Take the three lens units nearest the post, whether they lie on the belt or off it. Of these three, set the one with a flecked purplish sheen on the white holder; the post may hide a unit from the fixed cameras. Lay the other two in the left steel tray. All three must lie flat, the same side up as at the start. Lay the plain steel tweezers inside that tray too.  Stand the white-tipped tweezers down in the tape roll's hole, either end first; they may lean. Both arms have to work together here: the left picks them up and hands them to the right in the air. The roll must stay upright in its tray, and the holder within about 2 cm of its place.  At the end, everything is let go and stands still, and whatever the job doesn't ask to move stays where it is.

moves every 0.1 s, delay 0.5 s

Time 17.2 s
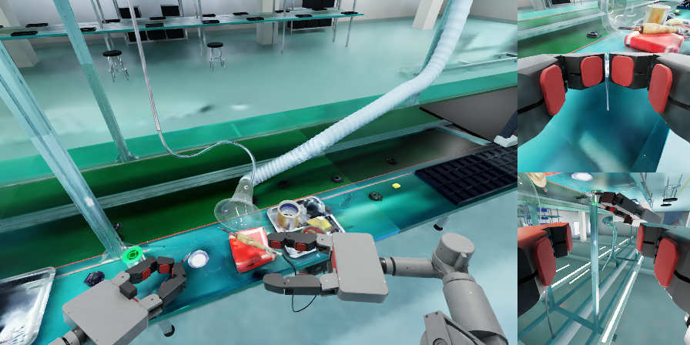C539 R509656347401508510490499400106e595628274 L434682359548534580585504447002e362620207 E500539

L513484500503508497499
L526476499505517494499
L538469498506524493499
L540462496505526493499
L541458494505526492499
R491494502e498502495 L539455492505525492499
R482488504501501499500e491502492 L536455492504524493499
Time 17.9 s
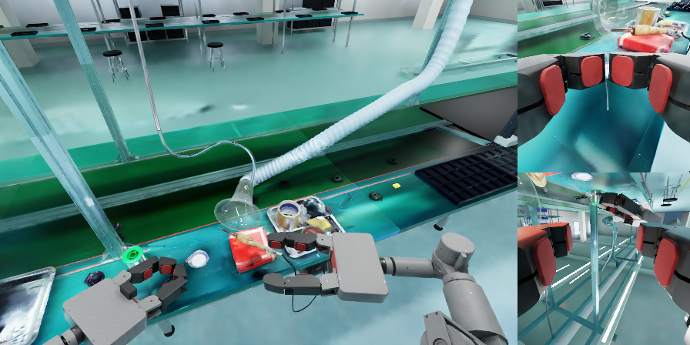C539 R509656347401508510490499400106e595628274 L439680358557531576579503439002e357618213 E500539

R472482506 L532460490503522494499
R464478507 L528462491502519495499
R469481506500499501500 L522471493502513496499
R476485504499498502500 L516478494502509497499
R489492503e504499502 L508490497500505499499
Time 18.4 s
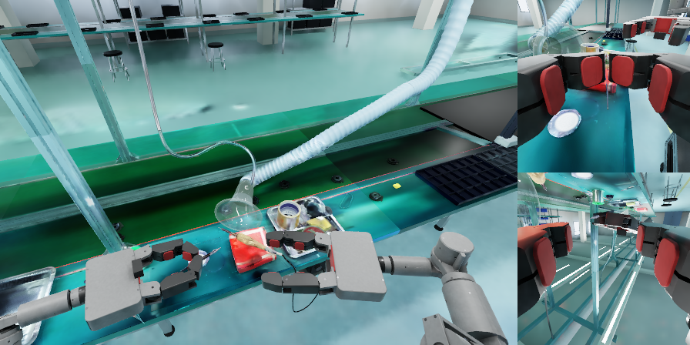C539 R507654347401508510490500401106e595628274 L460660354589515543543500410002e342610247 E500539

R497498500e507502498 L502498499
hold
hold
hold
hold
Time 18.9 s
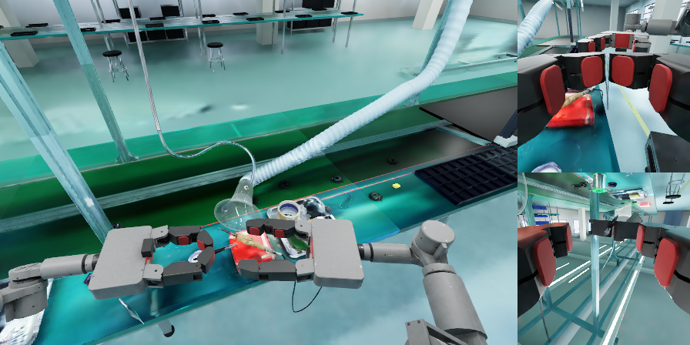C539 R493644351401507510490500400106e587626274 L472645349598508518518500402002e346606269 E500539

R493501501500501499500
R485501502
R480502502500500500493
R479502502500500500493e500501498
R483501501501500500487e504502497
R488501501500500500487
R492501501500500500487
